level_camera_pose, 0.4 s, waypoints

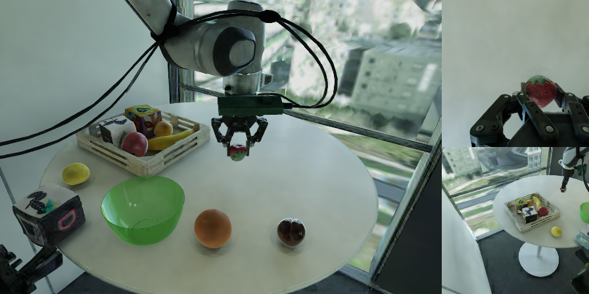R 60 360 619, 3 100 2, -100 3 -5, 46. Camera 430, 2 49 87, 100 -4 0
R515590405503600502400503495046

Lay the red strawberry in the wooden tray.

R486582436500600501406500533006
